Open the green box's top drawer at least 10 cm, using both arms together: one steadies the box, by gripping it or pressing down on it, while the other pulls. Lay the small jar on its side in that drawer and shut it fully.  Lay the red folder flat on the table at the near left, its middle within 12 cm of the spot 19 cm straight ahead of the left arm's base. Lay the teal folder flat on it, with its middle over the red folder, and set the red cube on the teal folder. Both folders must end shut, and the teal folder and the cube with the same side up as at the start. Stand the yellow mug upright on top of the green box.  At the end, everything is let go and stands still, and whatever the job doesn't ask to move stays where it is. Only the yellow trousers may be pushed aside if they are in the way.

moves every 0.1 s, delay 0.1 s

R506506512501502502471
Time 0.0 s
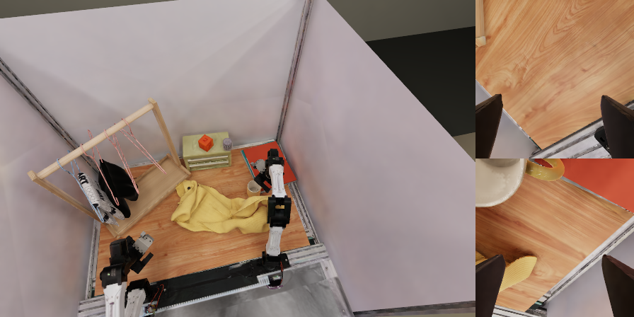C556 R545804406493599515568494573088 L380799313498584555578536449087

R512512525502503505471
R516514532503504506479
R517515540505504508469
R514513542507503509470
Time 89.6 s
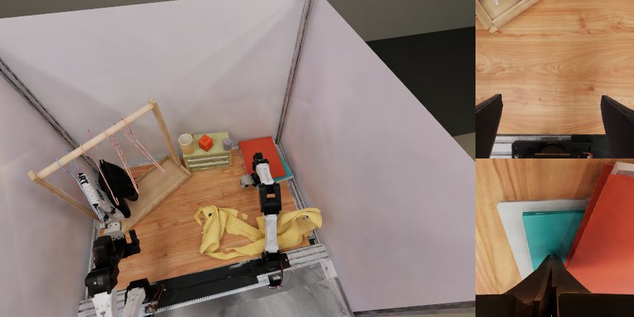C556 R536832426501600508463493592000 L381766320483565574597499523087

R498501497
R500501498
R501500498
hold
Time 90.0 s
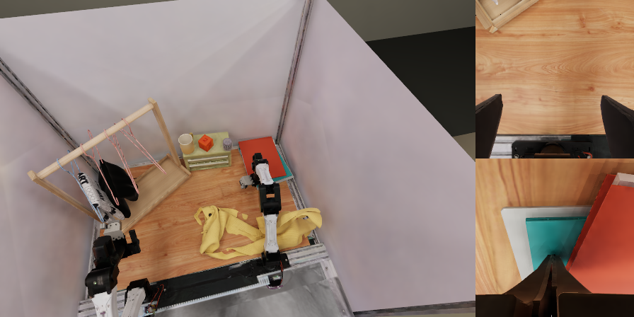C556 R536832425500600508462493592000 L381766320483565574597499523087

hold
hold
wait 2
R498486497507502503514
R496473494512504506509
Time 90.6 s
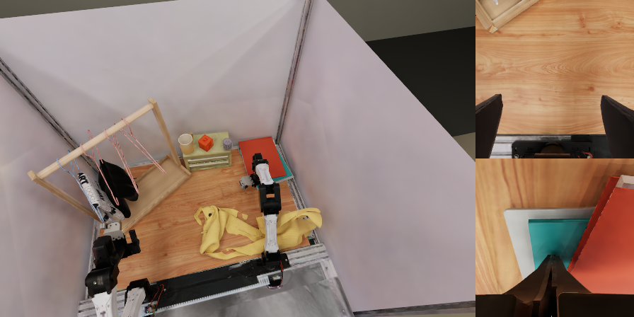C556 R536832425500600507462493592000 L381766320483565574597499523087

R491470494518506509516
R486468505524507510506
R481475516529507510516
R477482519531507510511
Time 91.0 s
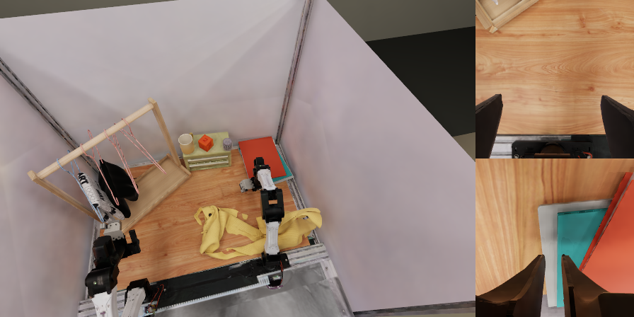C556 R534827418495598517465482592018 L381766320483565574597499523087

R475486521531507510517
R476483524532507510510
R476478528534508511516
R477475528535508511510
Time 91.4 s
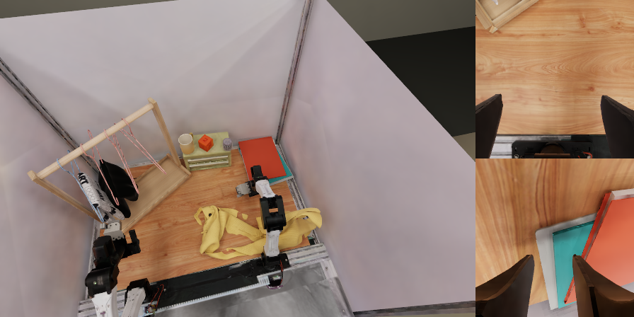C556 R527827416490591539471459587038 L381766320483565574597499523087

R479475528535508511517
R481475528534508510511
R486479531532508509507
R490482531529508508500
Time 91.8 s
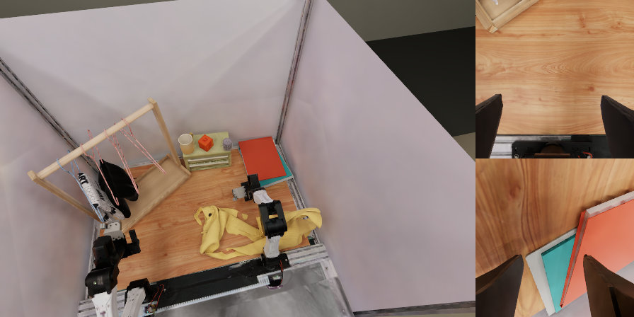C556 R522828416485581556476442578055 L381766320483565574597499523087

R494481529525507507500
R497484527521507506500
R498490523516506505500
R499496520513505504500
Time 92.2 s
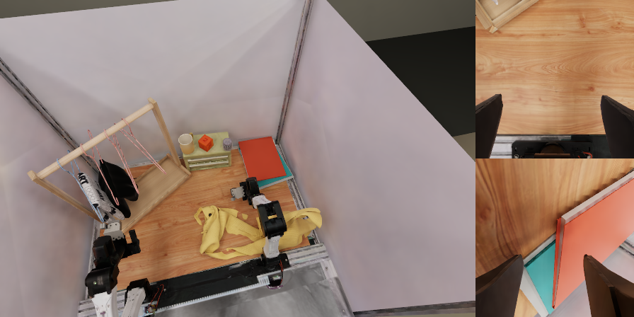C556 R520827420483570569482429568055 L381766320483565574597499523087

R499500517511505503500
R500501515511504503500
R500499514510504503500
R500496513509504503500
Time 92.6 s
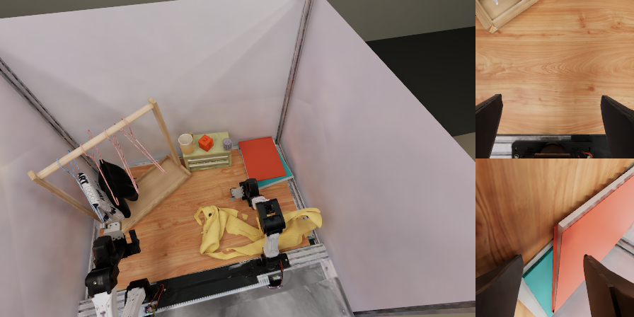C556 R519828421483566573483425564055 L381766320483565574597499523087

R500496511507504503500
R501497510506504502500
R501497509505503502500
R501497509505503502500
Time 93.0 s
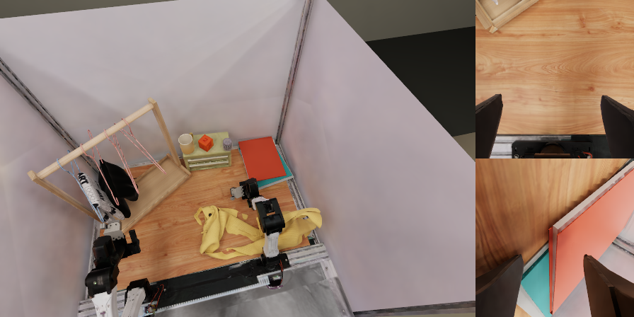C556 R519828423483564575484423562055 L381766320483565574597499523087

R500497507504503502500
R500497505503502501500
R500497503
R500498502
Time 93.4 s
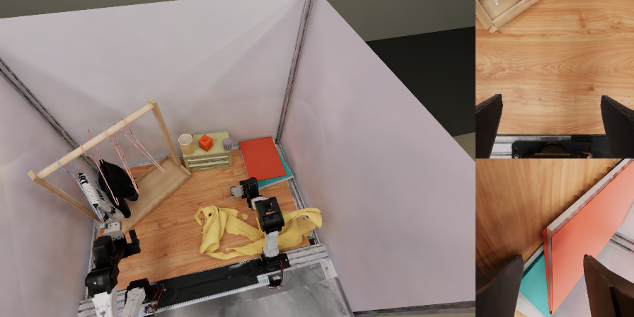C556 R519828424484561577487421560055 L381766320483565574597499523087

R500498502
R500498501
R500498501
R500498501
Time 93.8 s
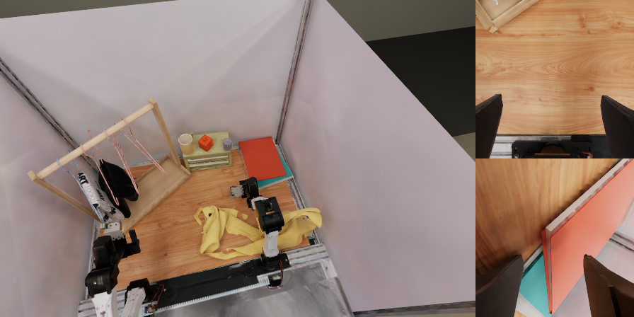C556 R520828424484561578487421559055 L381766320483565574597499523087

R500498501
R500498501
hold
R500498501
R500498501
R500498501
R500501501
R500505501
R500508502
R501511501
R500511504
R500511506
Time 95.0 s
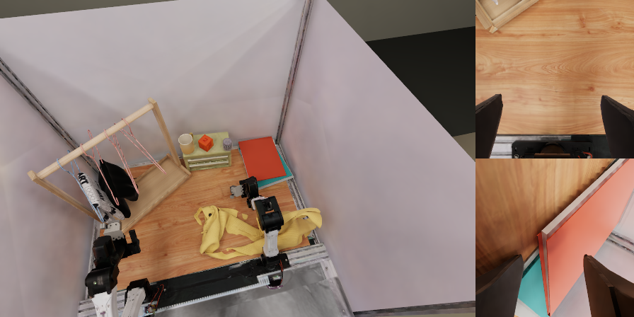C556 R519828426484559579487419557055 L381766320483565574597499523087

R500511508
R500512509496500500500
R501512508496500500500
R501512508495501500500
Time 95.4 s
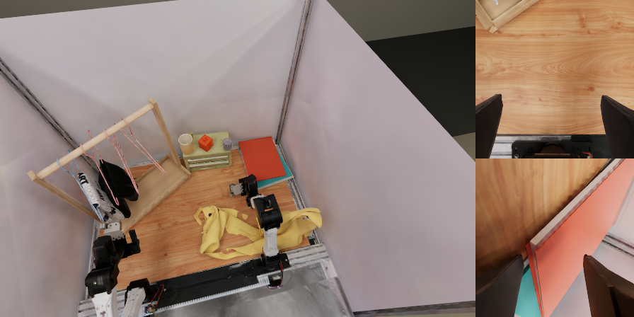C556 R518828430484557581487418555055 L381766320483565574597499523087

R500512508495500500500
R500512508495500500500
R500510509496500500500
R499509509496500500500
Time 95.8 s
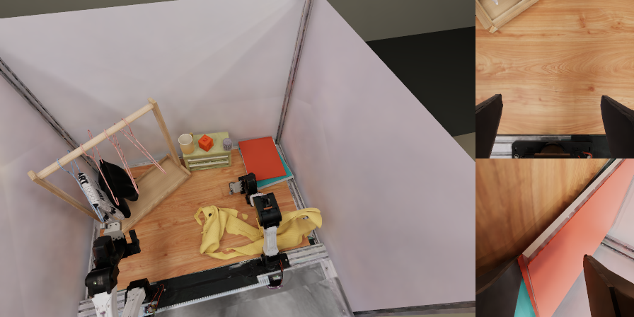C556 R518828432485557581487418556055 L381766320483565574597499523087

R499508508496499500500
R499507508496499500500
R499506508497499500500
R499505510
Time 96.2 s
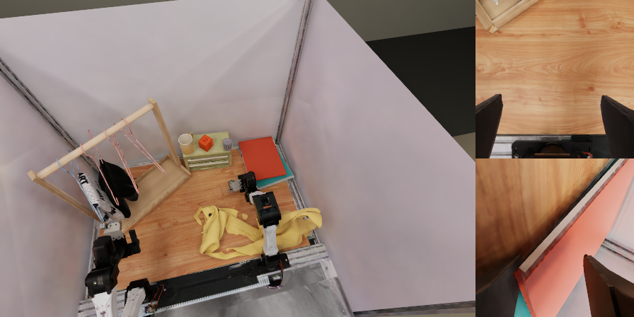C556 R517828434485558580487419557055 L381766320483565574597499523087

R499505508
R499505506
R500505504
R500505503
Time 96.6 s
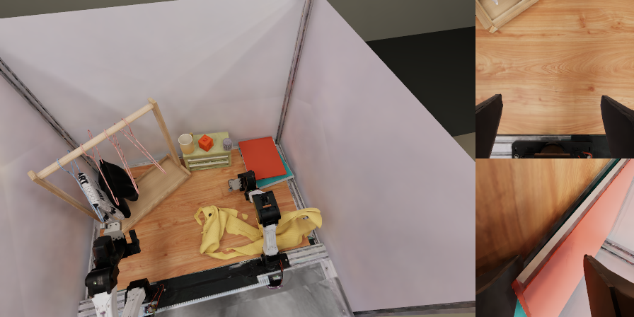C556 R517828436485559580487419557055 L381766320483565574597499523087

R500505503
R500505503
R500505502
R501505501
